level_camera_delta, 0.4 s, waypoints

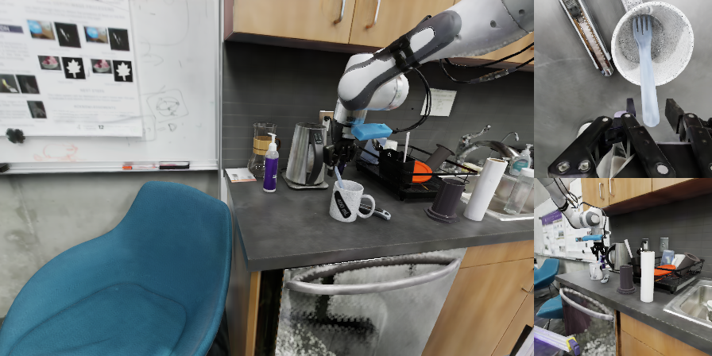R 240 279 774, -4 100 6, -84 0 -55, 41. Camera 408, 3 38 93, 100 -7 0

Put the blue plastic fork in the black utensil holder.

R501500499499500499459
